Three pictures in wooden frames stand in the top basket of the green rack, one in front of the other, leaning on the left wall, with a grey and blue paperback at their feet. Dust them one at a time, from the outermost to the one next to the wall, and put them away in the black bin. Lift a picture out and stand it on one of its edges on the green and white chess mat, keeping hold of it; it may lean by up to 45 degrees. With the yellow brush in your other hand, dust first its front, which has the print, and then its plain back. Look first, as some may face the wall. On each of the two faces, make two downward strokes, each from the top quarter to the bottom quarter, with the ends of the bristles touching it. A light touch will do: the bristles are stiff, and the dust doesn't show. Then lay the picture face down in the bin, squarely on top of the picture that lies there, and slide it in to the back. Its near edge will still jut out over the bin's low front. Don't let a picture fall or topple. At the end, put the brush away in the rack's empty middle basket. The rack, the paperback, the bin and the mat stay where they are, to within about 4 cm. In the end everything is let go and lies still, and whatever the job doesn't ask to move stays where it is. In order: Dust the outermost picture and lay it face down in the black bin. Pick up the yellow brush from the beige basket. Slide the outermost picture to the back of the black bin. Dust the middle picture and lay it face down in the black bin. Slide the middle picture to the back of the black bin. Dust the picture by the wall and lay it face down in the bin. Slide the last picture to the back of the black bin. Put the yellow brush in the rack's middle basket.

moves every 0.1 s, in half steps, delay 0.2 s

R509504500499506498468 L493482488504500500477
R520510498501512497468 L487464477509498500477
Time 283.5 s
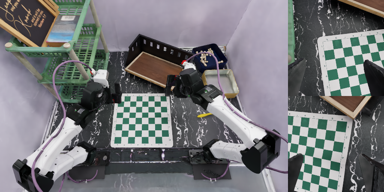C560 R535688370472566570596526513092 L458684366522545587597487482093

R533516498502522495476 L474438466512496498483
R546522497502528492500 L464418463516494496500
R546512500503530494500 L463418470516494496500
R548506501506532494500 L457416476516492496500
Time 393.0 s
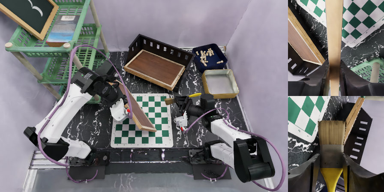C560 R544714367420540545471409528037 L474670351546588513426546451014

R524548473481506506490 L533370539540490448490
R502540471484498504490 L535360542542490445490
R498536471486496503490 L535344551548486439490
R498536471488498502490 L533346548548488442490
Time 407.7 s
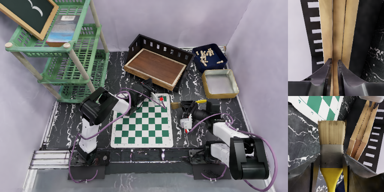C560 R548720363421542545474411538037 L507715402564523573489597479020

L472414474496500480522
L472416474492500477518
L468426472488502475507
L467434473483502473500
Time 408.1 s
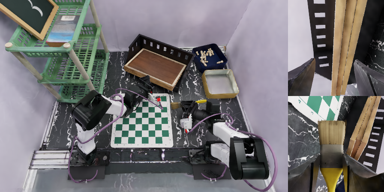C560 R548720363421542545474411538037 L503704397565518573498597477069

L464436472480504472500
L466432471478504469500
L466432468479506466500
L465434467478506464500
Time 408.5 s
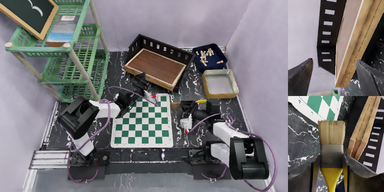C560 R548720363421542545474411538037 L499696394567515573510595471070

L465438467476506465500
L465438467475508463500
L465436465475508463500
L464438463474508462500
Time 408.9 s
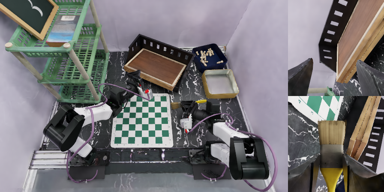C560 R548720363421542545474411538037 L493683389570507571529588463070

L463440461474508462500
L464444460476508461500
L463446461476508461500
L462446460476508461500
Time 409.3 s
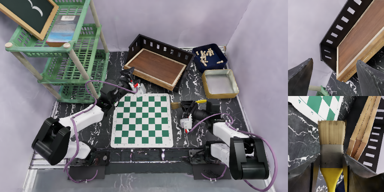C560 R548720363421542545474411538037 L488673385571499570543579457070

L460446460478508460500
L461444458479508459500
L461446458479508459500
L461448458480508461500
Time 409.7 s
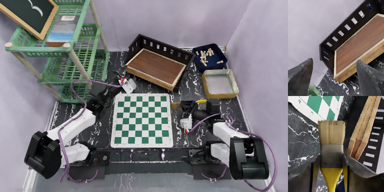C560 R548720363421542545474411538037 L481662380571488570560563450070

L459448459480508461500
L458450457482506460500
L458452457482506460500
L458456457483504461500
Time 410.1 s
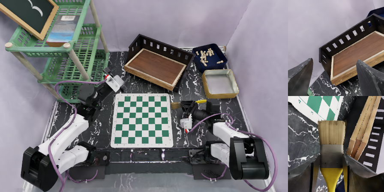C560 R548720363421542545474411538037 L474652374568476570571547447070

L454456459483504461500
L454458459484502463500
L454460462484500463500
L455462463485498465500
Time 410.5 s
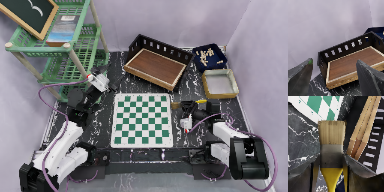C560 R548720363421542545474411538037 L467642367562465571579530446070

L453462464485496465500
L449462466485494465500
L446456468487490464500
L443454472488486466500
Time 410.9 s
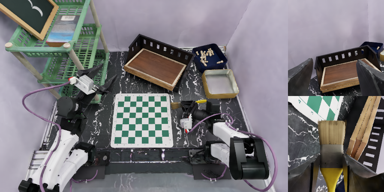C560 R548720363421542545474411538037 L461635361556457571582516445070

L441446471490484465500
L436440471491482466500
L433440473492480468500
L431444479491478471500
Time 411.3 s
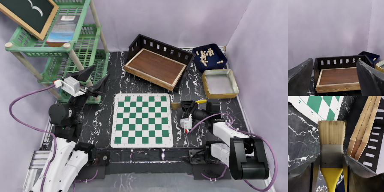C560 R548720363421542545474411538037 L453627356543451576587499450070

L433448482489478472500
L431450488490476474500
L431452490490476474500
L429454496489476476500
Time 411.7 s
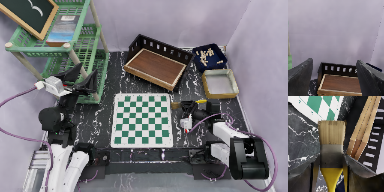C560 R548720363421542545474411538037 L443619353527448581591486460070

L428454501488478479500
L427456508488480482500
L432464517486484483500
L436470521484488484500
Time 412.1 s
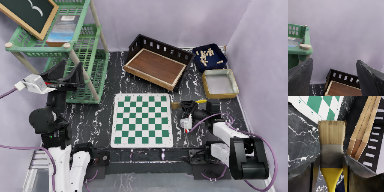C560 R548720363421542545474411538037 L430610353508446584594476476070

L439470522483492486500
L436466524484492488500
L432466526485494490500
L458480519487500493500
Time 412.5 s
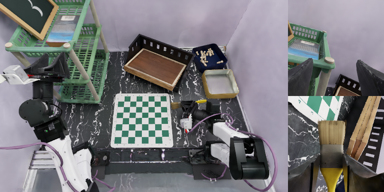C560 R548720363421542545474411538037 L419605356496450586594469486070

L457484521486500496500
L454480521487500498500
L463474511491498500500
L452476520490496499500
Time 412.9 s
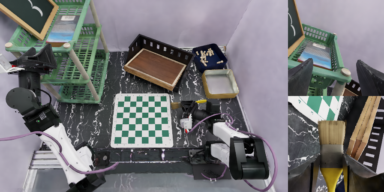C560 R548720363421542545474411538037 L409602361492455589593464490070

L447482527487496498500
L454480521489496501500
L443482525489496501500
L440488528487496501500
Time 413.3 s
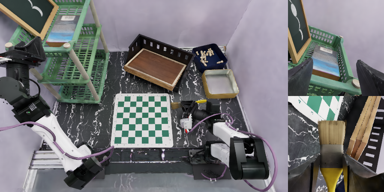C560 R548720363421542545474411538037 L399598366488459590593463495070

L451486523487496501500
L452480524488496502500
L446490530486496503500
L456486520489496506500
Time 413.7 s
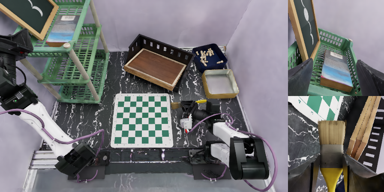C560 R548720363421542545474411538037 L389597373486464592591459498070

L447492527488494507500
L440498533485494506500
L454492523486494508500
L447496529485494506500
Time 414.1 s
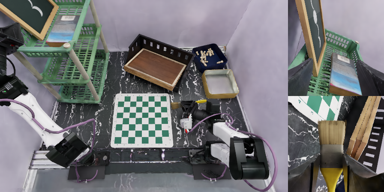C560 R548720363421542545474411538037 L380595379485468594591459500070

L446504534482494505500
L444502540483494507500
L446512543482494505500
L463520532483496502500
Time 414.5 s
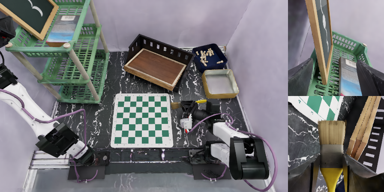C560 R548720363421542545474411538037 L371595386484473595591459504070

L476518527486496503500
L487512518489496504500
L493506516492496507500
L492504514494496506500
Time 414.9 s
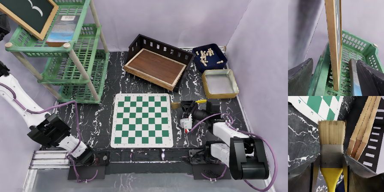C560 R548720363421542545474411538037 L366599391483480596590457507070

L490502508494494506500
L492500507496494505500
L494500506496494505500
L496500505497496506500
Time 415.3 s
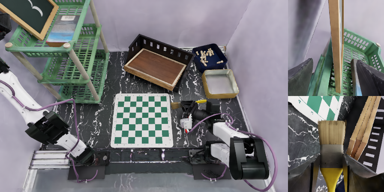C560 R548720363421542545474411538037 L365601394483482597590457508070

L494500506497496506500
L494500506497496506500
L496496502497494506500
L499492498498496508500
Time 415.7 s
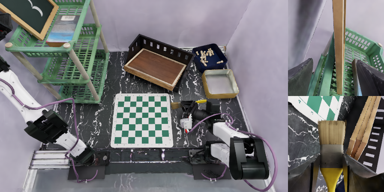C560 R548720363421542545474411538037 L364602396483483597589456508070

L501490493498496508500
L500488491498496508500
L500490491498496508500
L500490491498496508500
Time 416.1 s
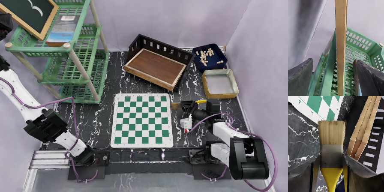C560 R548720363421542545474411538037 L364603397482484597589456509070

L499492494499496507500
L500496496
hold
hold
